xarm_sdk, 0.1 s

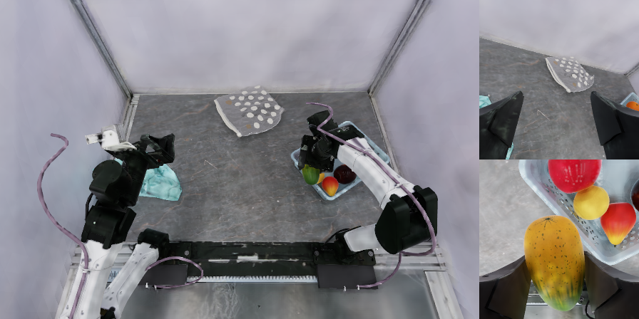R 263 -203 151, 34 4 -94, -18 -98 -11, 59. L 233 260 369, 100 -10 -2, -8 -92 38, 89. Camera -165 16 950, 50 2 -87, 0 -100 -3
right.set_servo_cartesian([263.3, -202.9, 151.3, -173.4, -18.8, -12.4])
right.set_gripper_position(559)
left.set_servo_cartesian([232.8, 260.0, 369.2, 92.9, -67.3, 81.9])
left.set_gripper_position(850)

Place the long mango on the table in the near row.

right.set_servo_cartesian([230.5, -181.0, 150.2, -174.4, -18.6, -15.1])
right.set_gripper_position(494)
left.set_servo_cartesian([232.8, 260.0, 369.4, 92.7, -67.3, 82.0])
